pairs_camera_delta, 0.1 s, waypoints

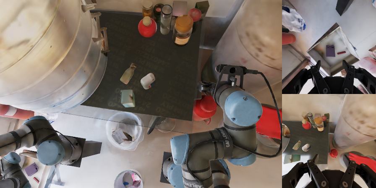R 287 -37 759, 16 -25 95, 98 13 -13, 88. L -775 496 1266, 1 28 96, 64 74 -22, 79. Camera 1681, -8 -22 -97

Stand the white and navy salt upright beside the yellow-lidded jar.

R: position x=-2 y=-2 z=+3 | L: position x=+1 y=-1 z=+2 rotation rx=+0.3 ry=+0.0 rz=+0.0 grip=+1
